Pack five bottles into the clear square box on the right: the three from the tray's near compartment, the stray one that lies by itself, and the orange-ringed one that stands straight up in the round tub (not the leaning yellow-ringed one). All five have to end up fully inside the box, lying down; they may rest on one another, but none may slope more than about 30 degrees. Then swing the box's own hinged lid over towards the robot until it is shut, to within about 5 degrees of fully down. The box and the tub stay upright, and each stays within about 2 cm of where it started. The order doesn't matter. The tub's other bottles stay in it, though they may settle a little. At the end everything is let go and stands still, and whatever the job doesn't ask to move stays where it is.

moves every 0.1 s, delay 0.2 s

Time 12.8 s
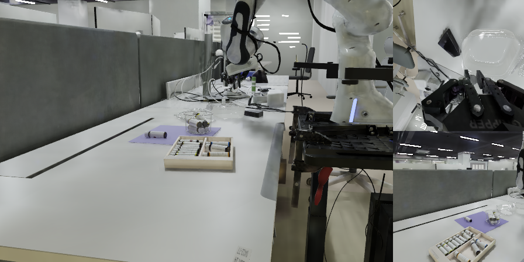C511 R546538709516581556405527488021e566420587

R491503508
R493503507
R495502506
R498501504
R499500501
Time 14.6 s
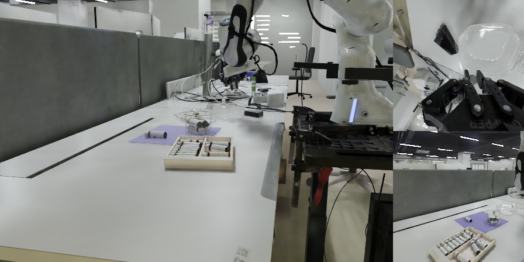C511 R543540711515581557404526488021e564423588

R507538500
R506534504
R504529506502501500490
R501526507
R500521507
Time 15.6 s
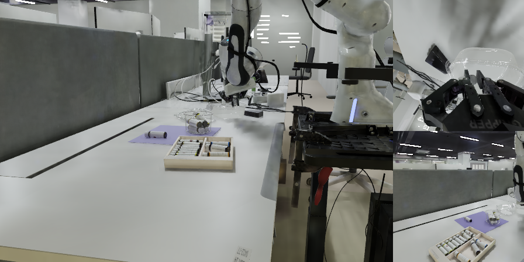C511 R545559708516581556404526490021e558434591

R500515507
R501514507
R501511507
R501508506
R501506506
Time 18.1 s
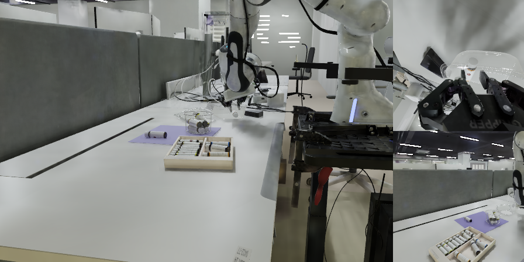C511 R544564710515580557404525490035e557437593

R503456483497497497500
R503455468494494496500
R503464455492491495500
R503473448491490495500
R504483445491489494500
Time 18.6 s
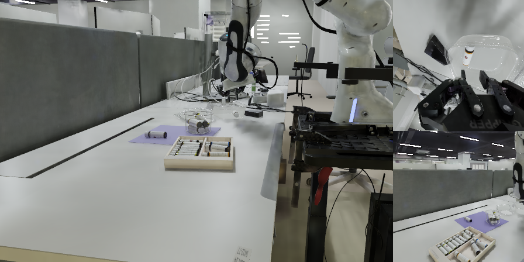C511 R542551709513580559404524489035e559430589

R504490445491488494500
R504494446491487494500
R503496447491487494500
R503496449491487494500
R502495450492487495500
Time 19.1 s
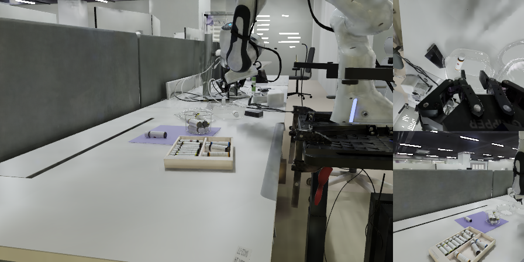C511 R539547690508584554407526474035e567419579

R502495450492487495500
R502495450492487495500
R501495450492487495500
R501495451492487495500
R501496451492487495500
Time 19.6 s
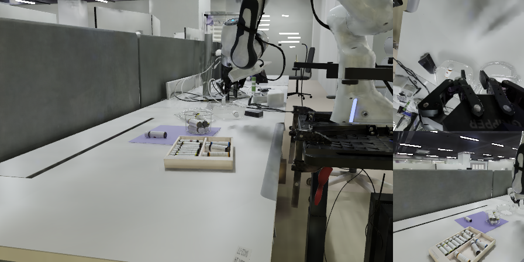C511 R537547674505587549412527461035e572413573

R501496451492487495500
R501496452492487495500
R501496452492487495500
R501495452492487495500
R501495452492487496500
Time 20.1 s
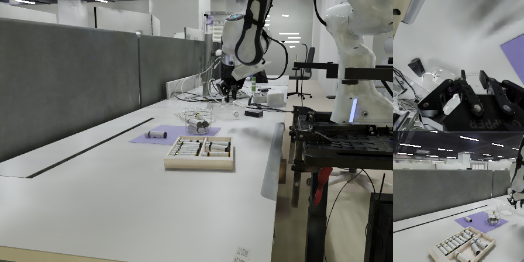C511 R534547657501590544419526448035e579407568

R500496453492487496500
R500496453492487496500
R500497453492487495500
R500496454492487495500
R499496454492487495500
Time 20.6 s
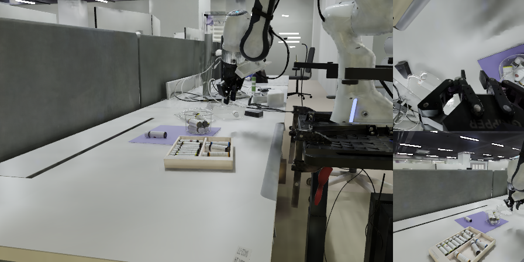C511 R532546640498593538428525436035e587402564

R499496455492487496500
R499496455492487496500
R499497455492487496500
R499497455493487496500
R499497456493487496500
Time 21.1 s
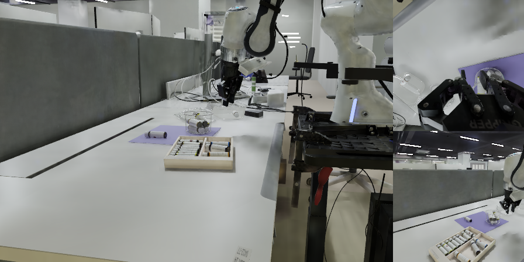C511 R530546623496595530438522425035e593399563

R498496456493488496500
R498496457493488495500
R498496457493487495500
R497496457493487496500
R496497456493487496500
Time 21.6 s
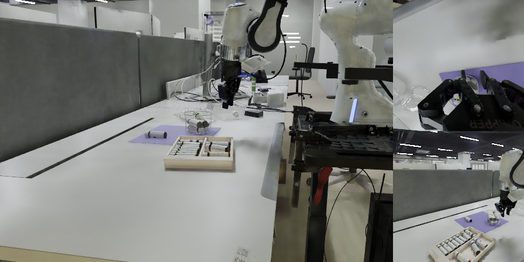C511 R528546606495597523449518416035e599396565

R495497456493487496500
R495499456494487496500
R494499458494488496500
R493501460494488496500
R492503461494489496500
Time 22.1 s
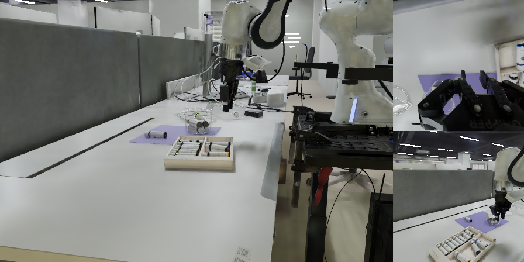C511 R526547588495599515463512408035e601395566

R492505462494488495500
R491507463495488495500
R493506477497491496500
R493509481498492496500
R494510484499493496500
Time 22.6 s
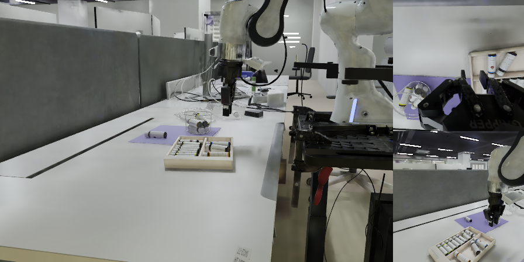C511 R524548569496600505476504403035e600396563

R494511483499493496500
R494509489499494496500
R494509491499495496500
R495508493499495497500
R495508494500495497500
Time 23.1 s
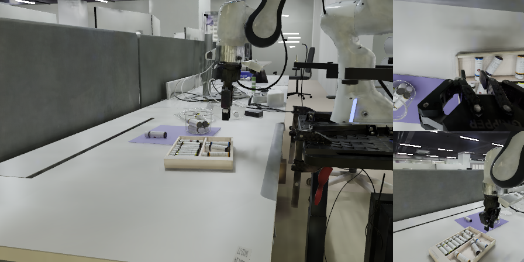C511 R523550562497600502483502401035e598397560

R496508494500496497500
R496508494500496497500
R496508494499496497500
R496507495499496497500
R496507497499497497500
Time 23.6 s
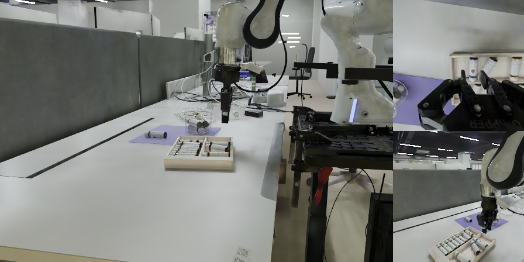C511 R522552558497600501487501401035e597398558

R497506499500498497500
R498505501500498497500
R498505502501498497500
R498505503500499497500
R498504503500499497500
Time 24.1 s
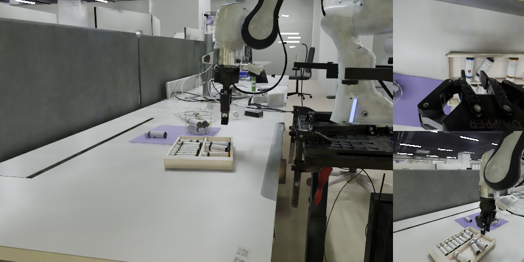C511 R522552556498600500489500401035e596399557

R499504504500499497500
R498504503
R498503502
R499502501
hold
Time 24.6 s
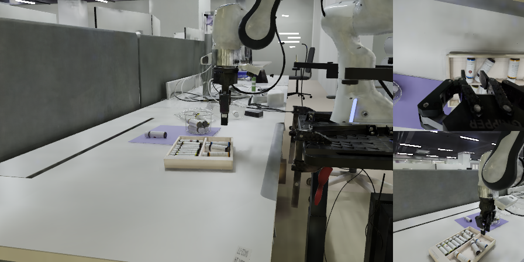C511 R521553557500600500489500401035e595399557

hold
hold
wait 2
R501512496
R501524494
R501525495
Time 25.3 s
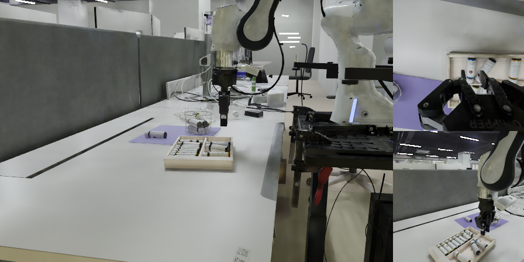C511 R521554557501600500490500401035e594400556

R497529499
R495529501503500502500
R494527502503501503500
R493522503503500503500
R493518504503500503500
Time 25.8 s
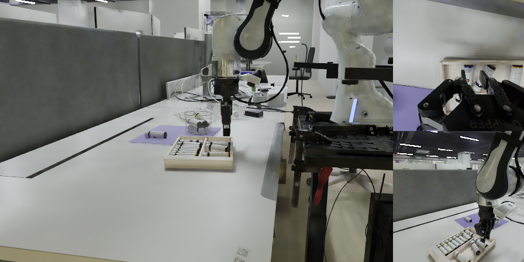C511 R523563554503600498489499401035e588404552

R493515504502500503500
R493513504502500503500
R494512505502500503500
R494512505502500503500
R495512505502500503500
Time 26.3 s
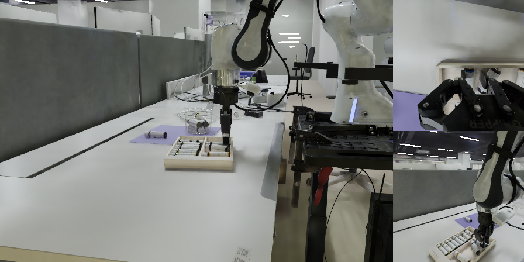C511 R523568554503600499489499401035e584408550

R495510504502500503500
R495507505502500503500
R495505505502500503500
R495503504502499503500
R495502504502499503500
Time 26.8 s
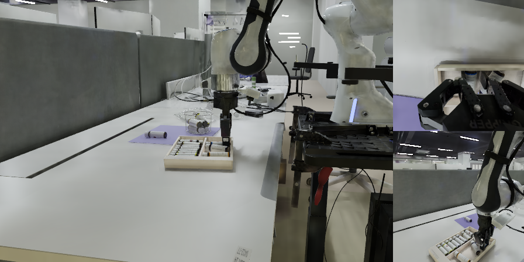C511 R523571554503600499488499401035e581410550

R495501504502500503500
R495501505502500503500
R497501504502500503500
R499501503
hold
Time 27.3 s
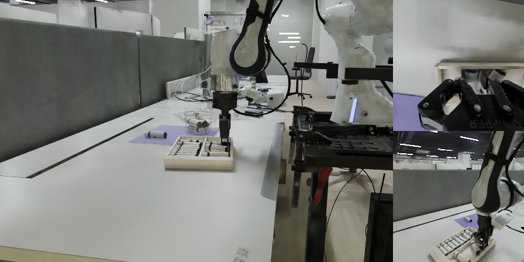C511 R521571554501600500489500401035e581411549

R502500501
R502499501
R502499500
R502499500
R502498500
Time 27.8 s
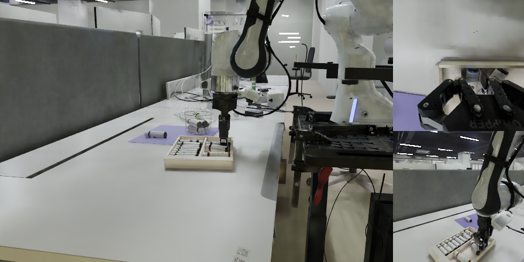C511 R521572555500600501489501401035e580411549

R502498500
R501498500
R501498499
R500498499
R500498499
R500498499499500500464
R500498499499500500464
R500497499499500500468
R500497500499500500476
R501492500500500500477
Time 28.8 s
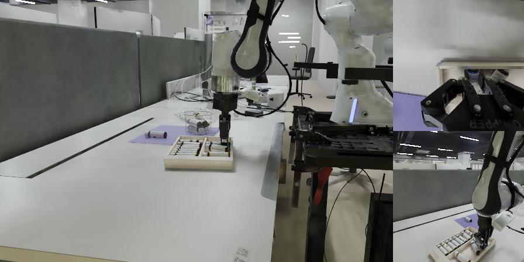C511 R521572555500600501489501401023e581411549

R501488500500500499477
R501480500
R501474500
R501461503
R502451505
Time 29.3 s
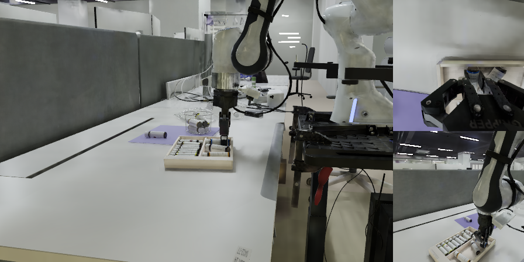C511 R521569555499600500489500401023e583409550

R503445516499506500490
R507443525498512500490
R511453534497515500490
R512464540497515499490
R512475534497513499490
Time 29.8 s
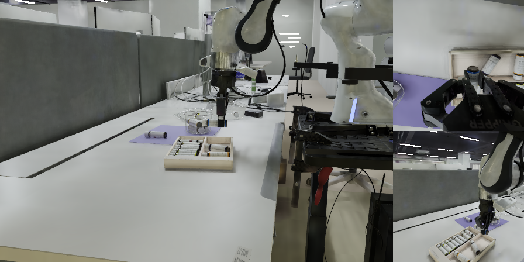C511 R519551562496600500483500402023e594400557

R510485536498512499490
R507492539498513499490
R505496538499512499490
R502497543499512499490
R501497545499512500490
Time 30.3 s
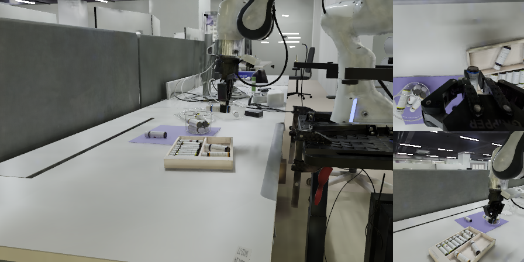C511 R523546577495600497468496405023e601395568

R499497541498511501490
R499497543498511501490
R499497545498511502490
R498497542499510501490
R497498545499511502490
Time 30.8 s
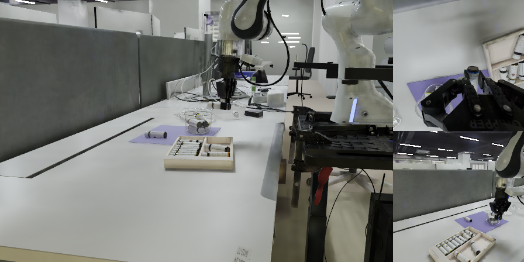C511 R524546590494600496455494411023e601395571

R496498547499511502490
R495498544499510501490
R493499548500510501490
R492499551500511501490
R492501547500510500490
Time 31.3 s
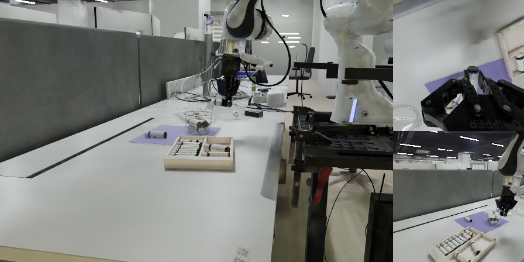C511 R526545606490599494442489419023e600395575

R493501550500510500490
R493502551499511499490
R493502547499510499490
R492502550499510499490
R492502552499510500490
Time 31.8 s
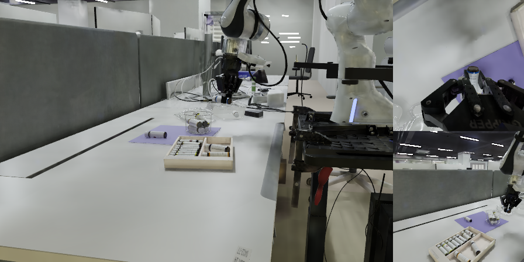C511 R527545622486599494431487429023e597396578

R492502548499509500490
R493502550499510500490
R493503552499510500490
R492503548499509499490
R492503550499509499490
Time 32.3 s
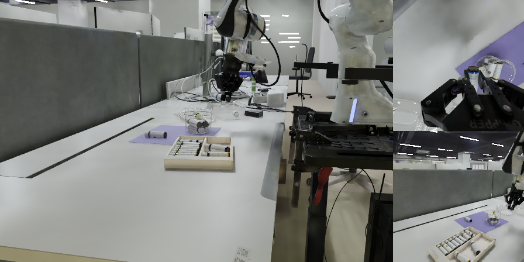C511 R528544638483598495422484440023e592398581

R492503552498510499490
R492503548499509500490
R493504551499510500490
R493504553499510500490
R493504549498509500490
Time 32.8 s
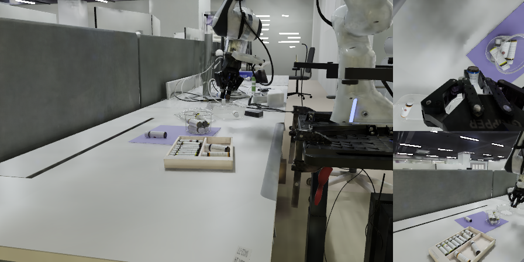C511 R528544652481598495415481450023e588401584

R493504551498509500490
R493505553498510500490
R492505548499509499490
R492505550498509499490
R492506551498510499490
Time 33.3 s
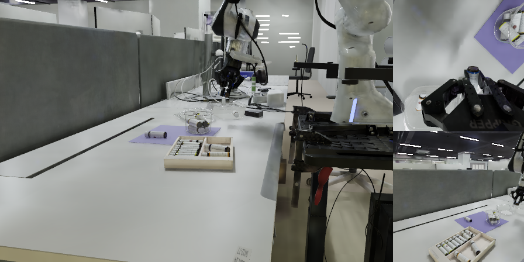C511 R529544668478597496410478463023e583405590

R492506548498510499490
R493506550498512499490
R493507552498512499490
R492507547497511499490
R492508549497512499490
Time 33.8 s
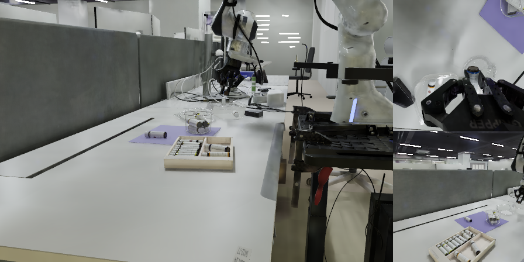C511 R530544684475597498407476474023e578411596

R492510551497513499490
R491511546497511499490
R492520545497511499490
R492529543497512499490
R492532537497511499490
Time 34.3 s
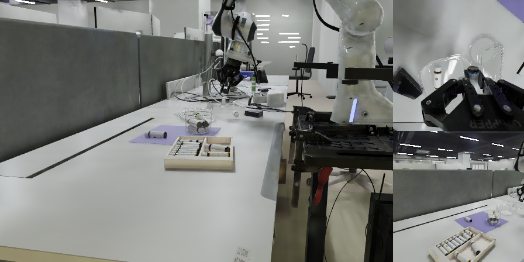C511 R531544701473596500404473489023e574418605

R491541529497508498490
R491545521497505498490
R490538514497503498490
R490537510498501498490
R491533508
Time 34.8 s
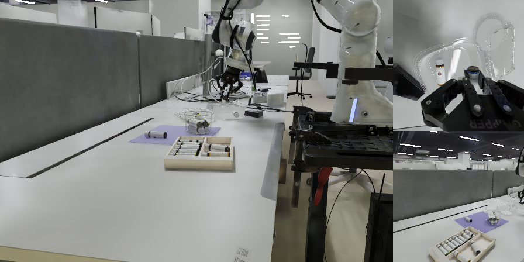C511 R531553710472596501404472499023e571426612

R491527506
R492525506
R493523506
R494522506
R494521507
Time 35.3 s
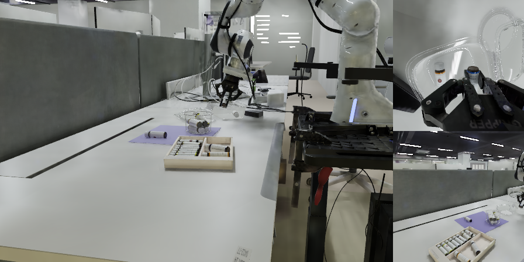C511 R530562710472596499404472501023e568432615

R495520507
R495519507
R495519507
R495519507
R495516507
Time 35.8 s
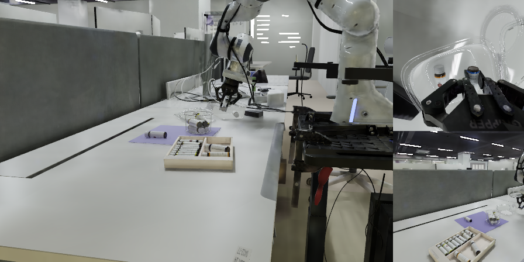C511 R530566710472596499404472502023e568435616

R495514507
R495511507
R495510506
R495510506
R496510506
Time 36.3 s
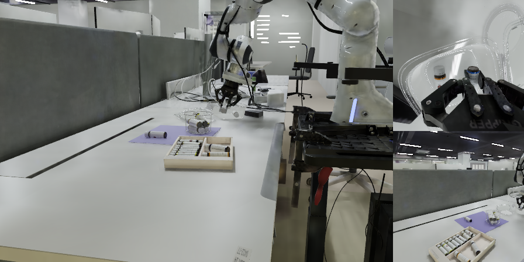C511 R530567711472596499404472502023e567437617

R496510505
R498508504
R499505503
hold
R500498500
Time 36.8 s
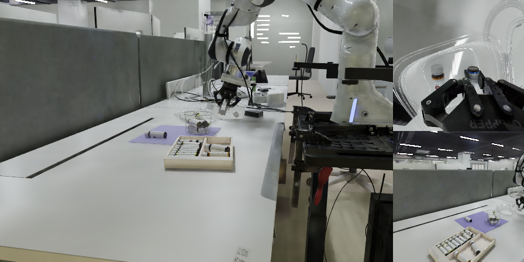C511 R529570712473596499404473500023e566439618

R500497499
R500497499
R501497498
R501497498
R501497498
R501497498
R501497498
R501497498
R501497498500501500514
R501498497499501500513
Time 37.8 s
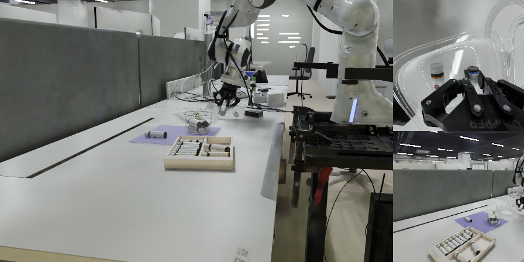C511 R529570713473596500404473499023e566440618

R501492497499501500513
R502486497499501500506
R502471497
R503457496
R504447494
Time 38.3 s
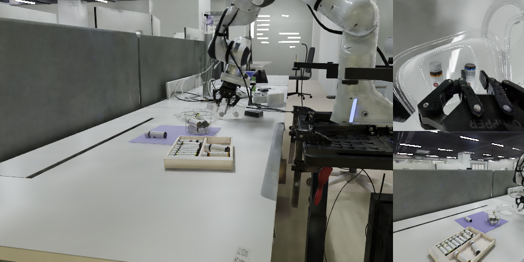C511 R528568713472596501404472500035e567438617

R503442490498499498500
R503441488497499498500
R504443487497499497500
R505461487497500497500
R505479487497500497500
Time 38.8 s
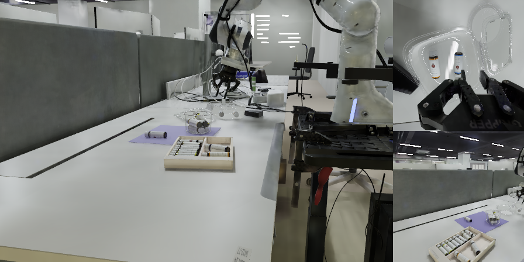C511 R527546715471596502404471500035e570427613

R505495488497500497500
R506503490497499496500
R505505492497499496500
R503502495498499497500
R501500498
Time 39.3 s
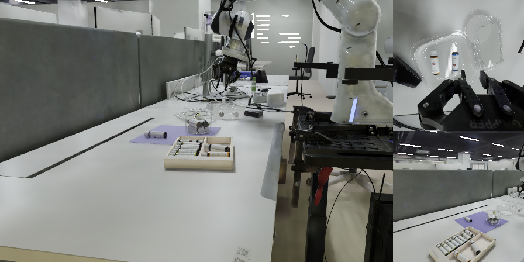C511 R528541713472596501404472500035e573422610

hold
hold
R500501502
R500502502
R500502502
